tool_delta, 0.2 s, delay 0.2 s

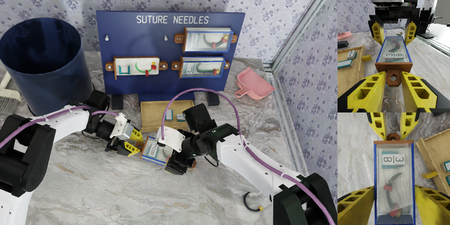R 93 770 312, -44 89 14, 29 -1 96, 70. L -13 783 343, 92 30 -26, -27 -1 -96, 28. Camera 841, 9 85 51, 99 -11 0

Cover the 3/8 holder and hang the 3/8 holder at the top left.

R502500500500501500487 L499500501501499500519
